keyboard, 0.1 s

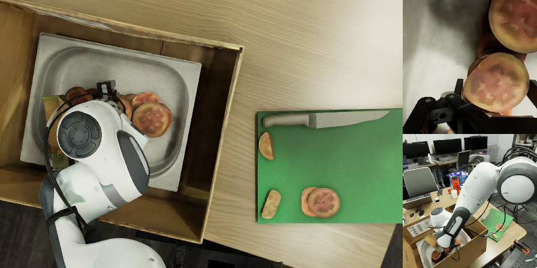R -248 1189 -104, -5 100 1, -11 -1 99, 75. Camera 1256, -6 99 -12, 100 6 0

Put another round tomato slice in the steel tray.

-
